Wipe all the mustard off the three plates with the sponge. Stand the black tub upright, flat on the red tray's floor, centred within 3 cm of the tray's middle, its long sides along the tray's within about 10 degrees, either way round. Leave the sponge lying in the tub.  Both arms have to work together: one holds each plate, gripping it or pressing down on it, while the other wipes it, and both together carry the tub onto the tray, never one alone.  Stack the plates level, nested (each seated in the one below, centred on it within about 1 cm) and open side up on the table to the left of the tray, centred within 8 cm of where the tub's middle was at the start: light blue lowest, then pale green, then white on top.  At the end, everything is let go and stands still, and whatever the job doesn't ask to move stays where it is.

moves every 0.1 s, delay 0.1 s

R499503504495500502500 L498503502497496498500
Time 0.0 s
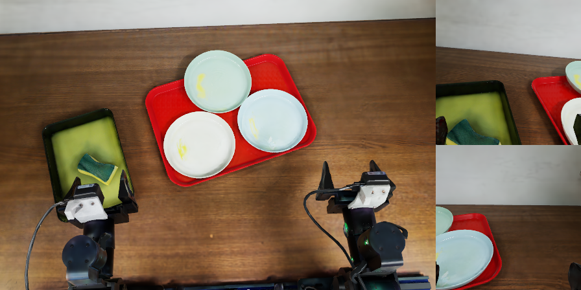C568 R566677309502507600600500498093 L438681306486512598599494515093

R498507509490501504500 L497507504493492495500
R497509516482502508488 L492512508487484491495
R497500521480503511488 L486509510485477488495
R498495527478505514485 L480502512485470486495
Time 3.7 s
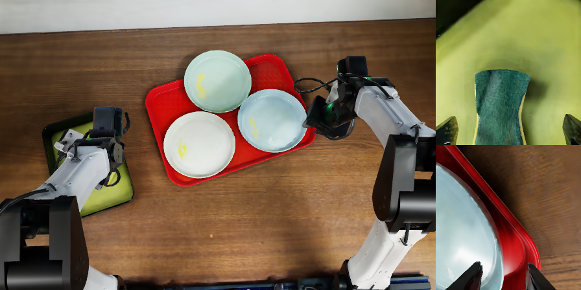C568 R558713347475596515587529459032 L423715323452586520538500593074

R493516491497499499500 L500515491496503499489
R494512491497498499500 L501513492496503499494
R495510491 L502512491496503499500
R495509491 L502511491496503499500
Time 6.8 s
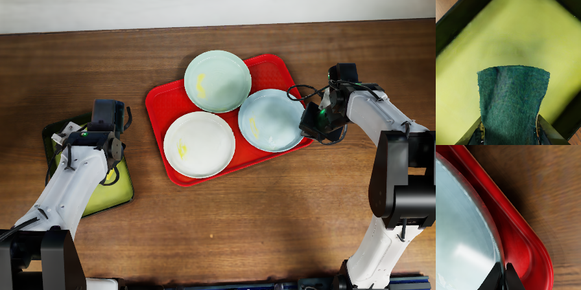C568 R556717346474596512587529460004 L430702321456587522548502587036

R502501499 L570487529504527501500
R502501499 L574489533504528500500
R502501499 L576495532502528500500
R502501499 L577497530501528501500
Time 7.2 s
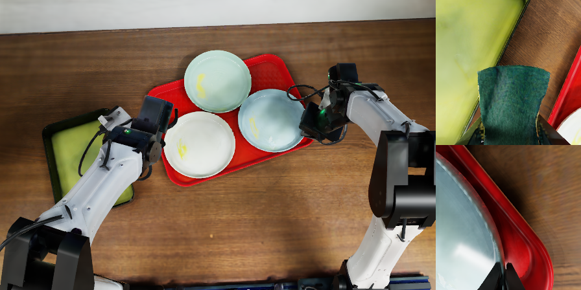C568 R556717346474596512587529460004 L453700328464586537573501569036

R502501499 L578497529501528500500
R502501499 L579496529501529500500
R502501499 L580496529500529500500
R502501499 L581497528500530500500
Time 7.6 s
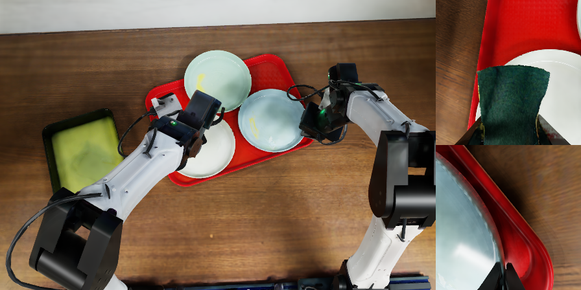C568 R556717346474596512587529460004 L477701336476586545590502543036

R502501499 L582497527500530500500
R502501499 L580498525500530500500
R502501499 L580498524500530500500
R502501499 L572499521499529500500
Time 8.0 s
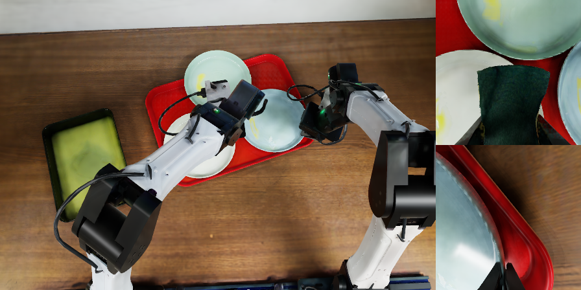C568 R556717346474596512587529460004 L502701345491587549599502514036

R502501499 L566500518499528501500
R502501499 L553503514500524500500
R502501499 L545506510500520500500
R502501499 L537513507500513500500
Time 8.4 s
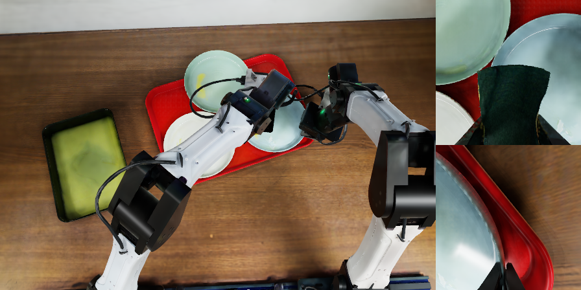C568 R556717346474596512587529460004 L520702350503587549599504488036

R502501499 L534518508501508499500
R502501499 L529524505500504499500
R502501499 L525527505501502498500
R502501499 L521524505501501498500
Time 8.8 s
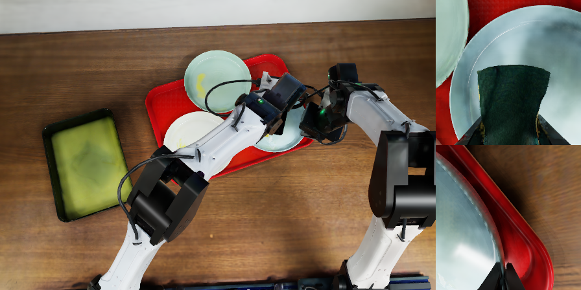C568 R556717346474596512587529460004 L528710352505588547598505480036

R502501499 L518520504
R502501499 L514511503
R502501499 L513503504502500497500
R502501499 L512497504503500496500
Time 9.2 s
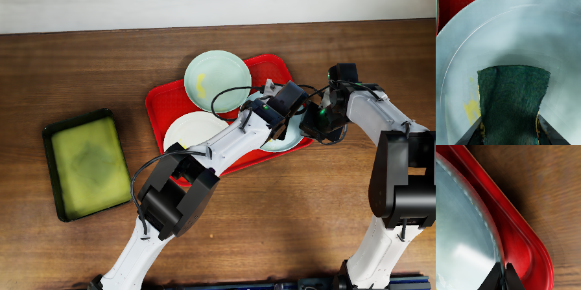C568 R556717346474596512587529460004 L530717352505588546598505479036

R502501499 L511497504502500497500
R502501499 L509498501
R502501499 L509498501
R502501499 L508499501
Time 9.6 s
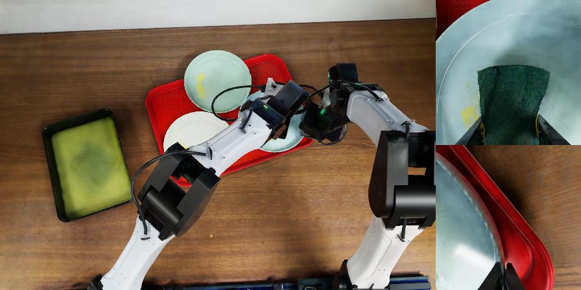C568 R556717346474596512587529460004 L531717353507587548598504479036

R502501499 L506500500
R502501499 L503501500
R502501499
R502501498
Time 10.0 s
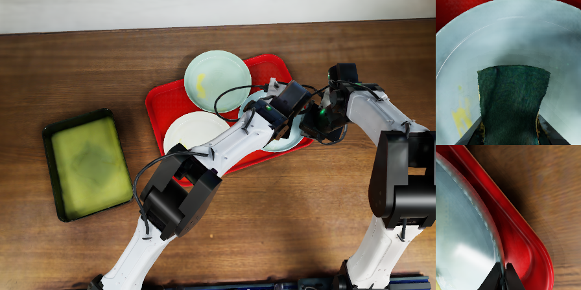C568 R556717346474596512587529460004 L533716353508587548598503479036

R502501499
R502501499
R502501499 L499506502
R502501499 L498514504
R502501499 L492514516
R502501499 L484512527
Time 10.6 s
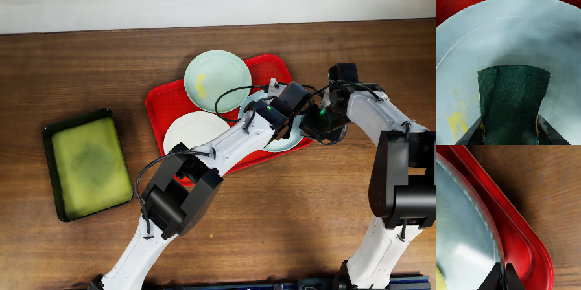C568 R556717346474596512587529460004 L533718354508587548598503479036

R502501499 L474506514
R502501499 L463508496
R502501499 L467509484498501503500
R502501499 L483509475497500505500
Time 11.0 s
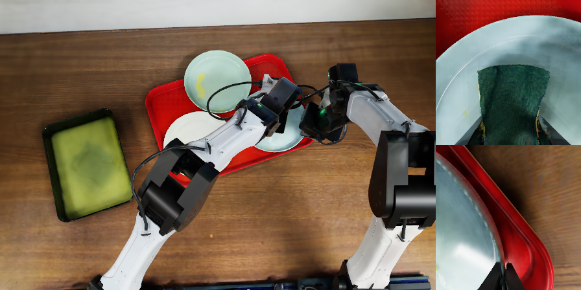C568 R556717346474596512587529460004 L531719358512585551598499479036

R502501499 L502509472497500504500
R502501499 L503508476497500504500
R502501499 L508508473497500503500
R502501499 L512508472496500501500
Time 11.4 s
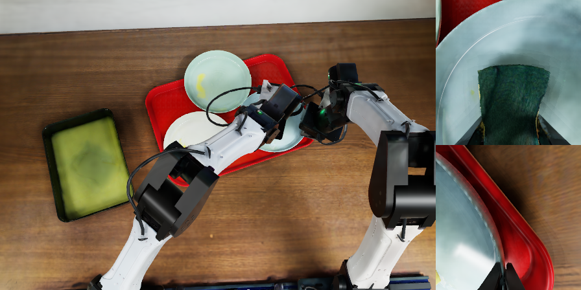C568 R556717346474596512587529460004 L530719354508585552598503480036

R502501499 L517508471496501501500
R502501499 L521508472496501501500
R502501498 L504507486496501500500
R502501499 L484509503497501500500
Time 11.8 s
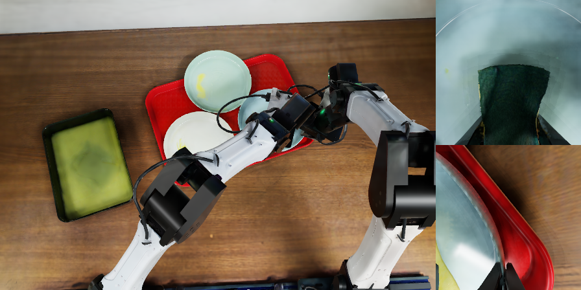C568 R556717346474596512587529460004 L534719349507586551598504480036

R502501499 L471510513
R502501498 L467510517497500502500
R502501499 L466510518497500504500
R502501498 L466510523498499505500
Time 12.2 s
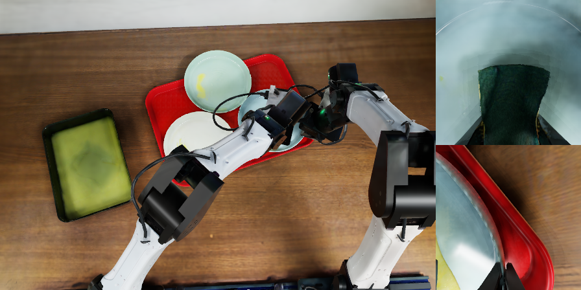C568 R555717346474596513587529460004 L534719351512586549597499478036

R502501498 L465509530499499505500
R502501498 L483511530499499505500
R502501498 L508511523498500504500
R502501498 L515512512499501503500
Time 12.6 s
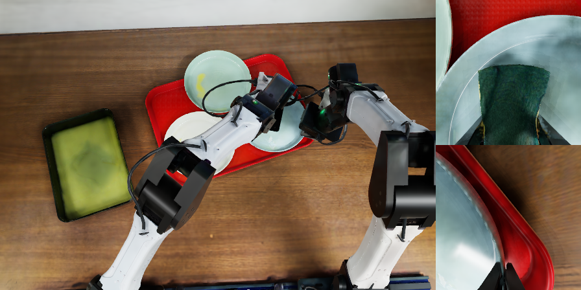C568 R555717346474596513587529460004 L529719360509587549598501480036

R502501498 L497512494
R502501498 L478512478
R502501498 L467512469497500503500
R502501498 L480512463495501505500
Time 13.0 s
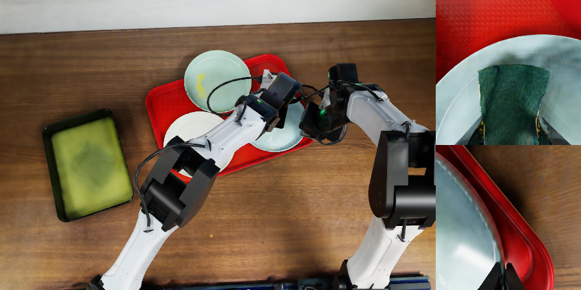C568 R555717346474596513587529460004 L530719361511584552598500479036

R503501498 L497514465495501505500
R502501498 L506513470496500504500
R502501498 L510512469496500503500
R502501498 L512512469495501501500
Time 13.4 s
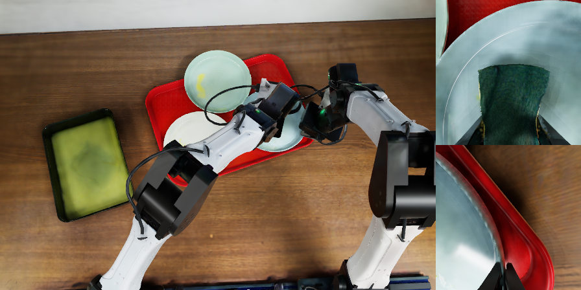C568 R555717346474596513587529460004 L528719356508585553598503480036

R502501498 L510512471495501501500
R502501498 L506512475494501501500
R502501498 L504512478494501501500
R502501498 L504511480495501501500
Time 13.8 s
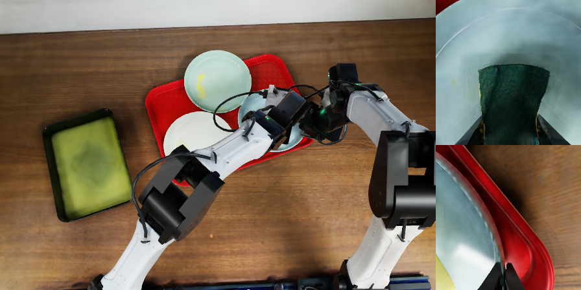C568 R555717346474596513587529460004 L533719352508584553598503481035

R502501498 L506511481495502501500
R502501498 L507511481495502502500
R502501498 L509511482496502501500
R502501498 L508512485496502501500
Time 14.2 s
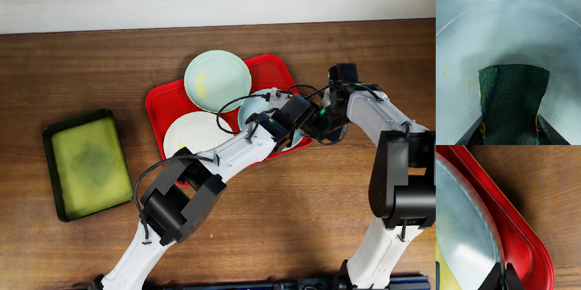C568 R555717346474596513587529460004 L534719350508585552598503481035

R502501498 L504513488496501501500
R502501498 L501513490496501501500
R502501498 L500514491497501501500
R502501498 L500514491497501502500
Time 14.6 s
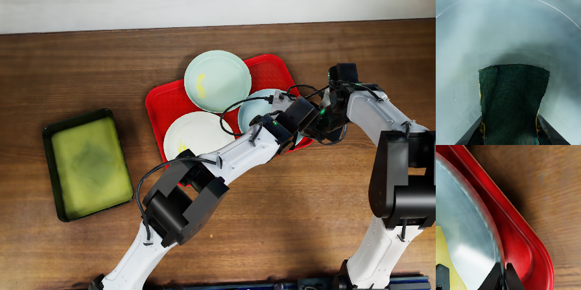C568 R555717346474596513587529460004 L536719348508585551598503481035

R502501498 L500500500500500500500
R502501498 L500500500
R502501498
R503501498
R502501498
R502501498
R502501498
R502501498
R502501498
R502501498
R502501498
R502501498
R502501498 L500485503502500498500
R502501498 L500470507504500496500
R502501498 L498450509503501496500
R502501498 L496431510503502497500
R502492500502500499498 L481422521504503496500
R502483503505500499498 L466420535506503494500
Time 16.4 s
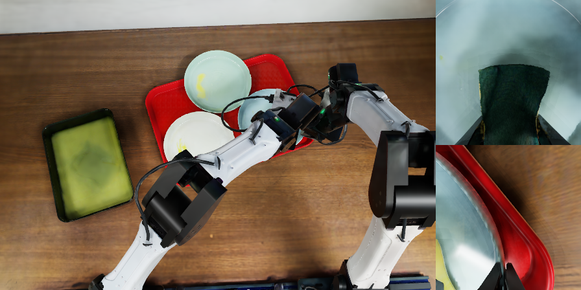C568 R555717346474596513587529460004 L535717346506588547598504479035

R502471505508500499498 L445430546506503496500
R501458509511500499498 L435441549505504498500
R498444508511500500498 L433449546504506499500
R495435504509500502498 L435450543503507500500
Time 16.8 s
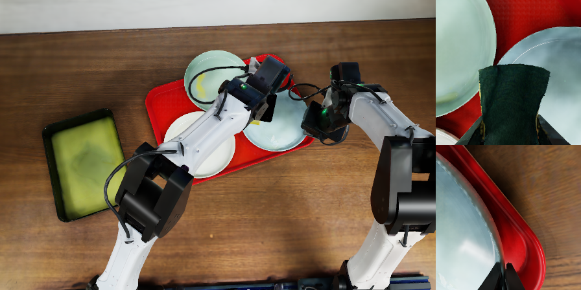C568 R557715346477596515588527460004 L521703357509588547598501479035

R486444489507501503498 L440448541504508499500
R477454477508502503498 L445449541506508499500
R468469453505504504498 L452460534505508499500
R465483438501506504498 L458472528503507500500
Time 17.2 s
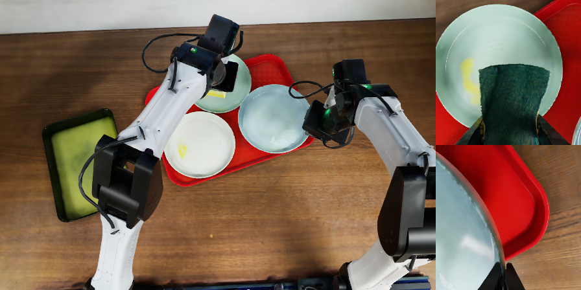C568 R554702337478596518588527462004 L498690372510588547597501476035

R464489434500508504498 L468485521501506501500
R465490435501509504498 L474491517500505501500
R465490435501511505498 L484492511501504501500
R466491436501512505498 L491491508502503500500
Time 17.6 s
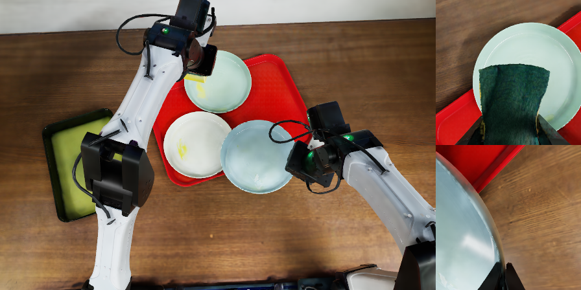C568 R542702312479596516588526460004 L488687379512588546596501472035

R468492439500513505498 L494491504502502500500
R470494440499513505498 L494492504
R475496448497514504498 L493493503
R479497455497515504498 L493493504
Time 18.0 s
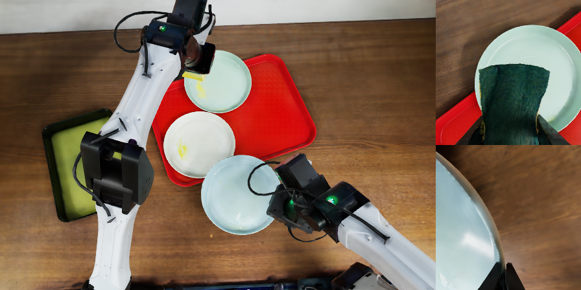C568 R531702289478596516587527458004 L488686379513588546595501470035

R485502467498514503498 L493494503
R489507474498513503498 L494495503
R493514486499511503498 L497498501
R493518495500509504498 L500498500
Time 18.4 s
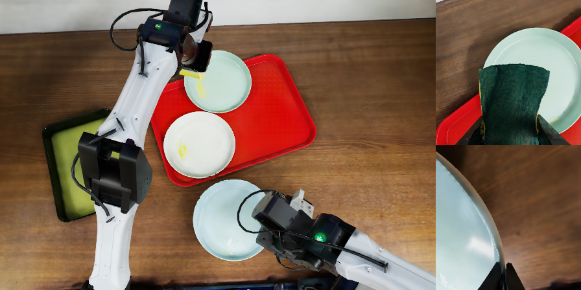C568 R527705277480597515584525452004 L486685380513588547595502470035

R496517500500506503498
R498516500499504502498
R497511500500503502498
R496508500500502502498
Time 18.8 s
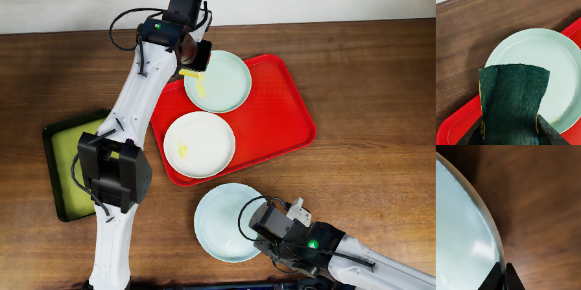C568 R527714276480597516581526447004 L486685380513587547595502470035

R495505501
R495503501
R496502500
R497503499
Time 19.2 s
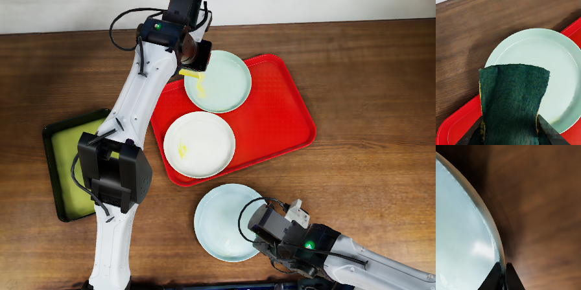C568 R526716276479596517580527447004 L486685380513587547595502470035

R498504499
R499505498
R501503497
R502503497
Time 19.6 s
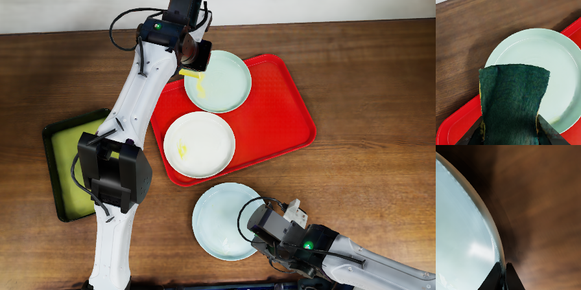C568 R525717277477596518580529447004 L486685380513587547595502470035

R502502496
R502502496
R502502496
R502502496
R502502497
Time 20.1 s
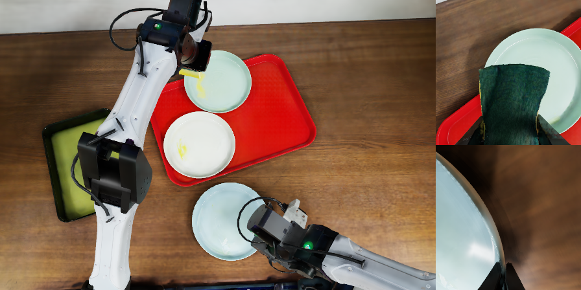C568 R525717277477596518580529447004 L486685380513587547595502470035

R502502497
R502502498
R501501498
R501501498
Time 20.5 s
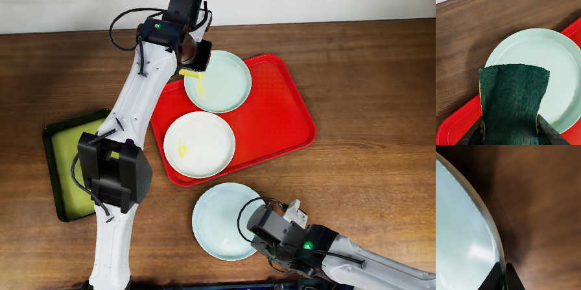C568 R525717277477596518579529446004 L486685380513587547595502470035

hold
R501501499
R501501499
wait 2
R501500499500500500529
R501501499500500500529
R497498501500500502517
R494495503501500503500
R495495503
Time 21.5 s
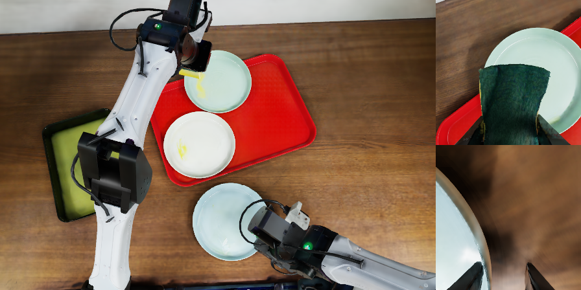C568 R527719275480597516580526446031 L486685380513588547595502470035

R494495503
R495486502503499506500
R495477502506499509500
R496464502508500512500
R498458502509500513500
R498457515507499510500
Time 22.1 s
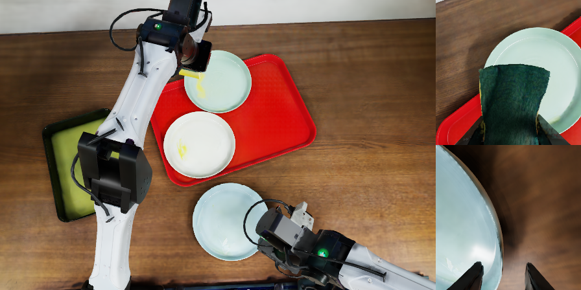C568 R527712275472594520578534447031 L486685380513588547595502470035

R494457530506499507500
R492469553505496503500
R494482566504492500500
R494491574504489499500
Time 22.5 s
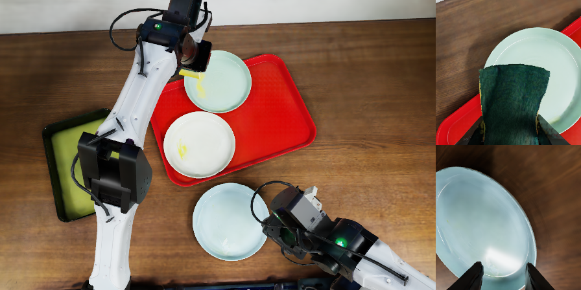C568 R528703286469592525574540445031 L486685380513588547595502470035

R492491577505486500500
R491488580507486501500
R492489582507486500500
R493490583507488500500
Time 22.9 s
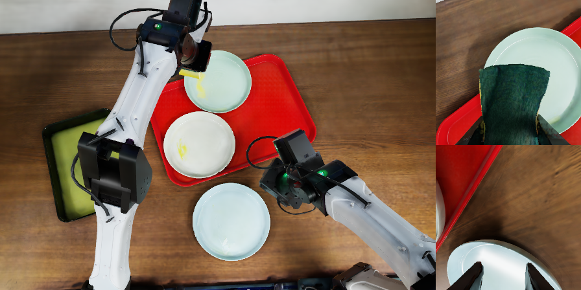C568 R528704307471593523578537449031 L486685380513588547595502470035

R494490584507489500500
R496491584507490500500
R498492583506490499500
R498494578505491499500
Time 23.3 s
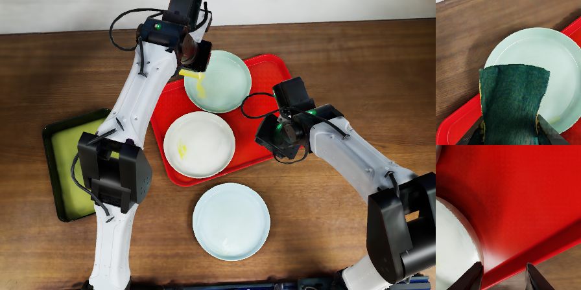C568 R526703337470593523583537458031 L486685380513588547595502470035

R499494575505492499500
R499494565505493499500
R500494558505494499500
R500494545504495500500
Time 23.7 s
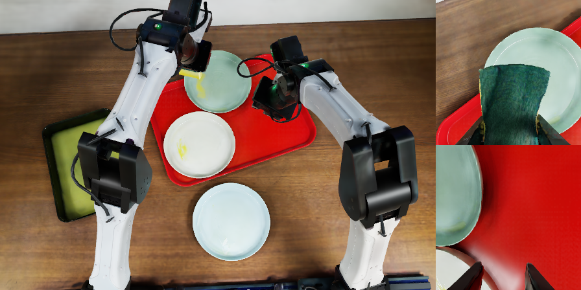C568 R526703360471593522586535464031 L486685380513588547595502470035

R500495537504496500500
R501496523503497501500
R501496514503499501500
R502496508
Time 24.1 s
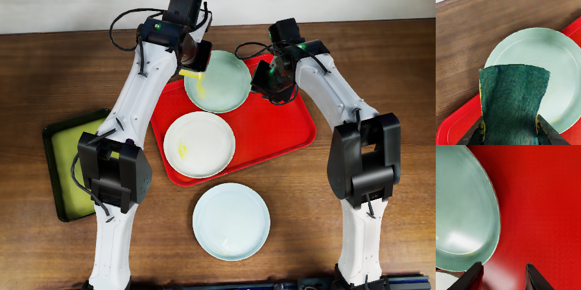C568 R525703369471593523588535468031 L486685380513588547595502470035

R502496508
R502496508
R502496508
R502497506
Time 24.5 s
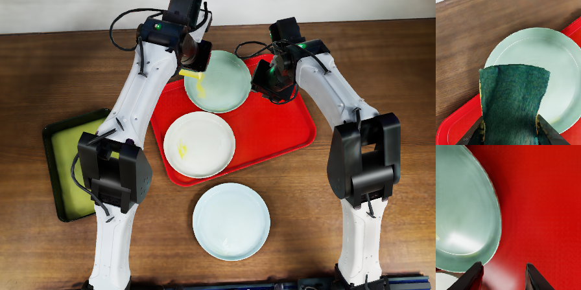C568 R525703369471593524588536469031 L486685380513588547595502470035

R501499503
hold
hold
hold
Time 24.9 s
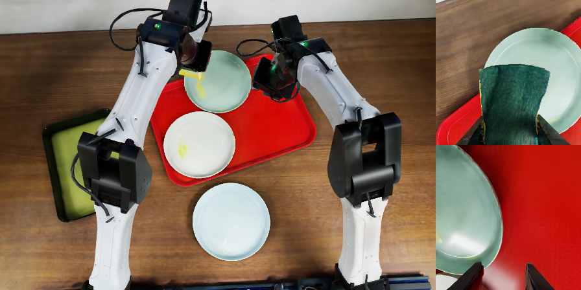C568 R526702370470592525588537469031 L486685380513588547595502470035

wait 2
R496509504 L504508501502500501500
R493517508 L509517502505500502500
R490526510 L511527501505500503500
R487529509 L514532498504500504500
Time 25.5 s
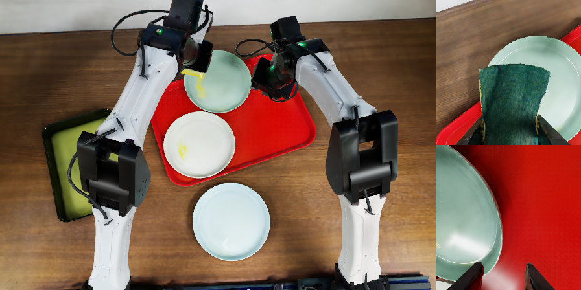C568 R525704372470592525588537469031 L487686382514585551596502470035

R487525507 L514534498504499505500
R487520506 L512532499505498505500
R487514504 L510529499504498504500
R488511504 L509527499503498504500
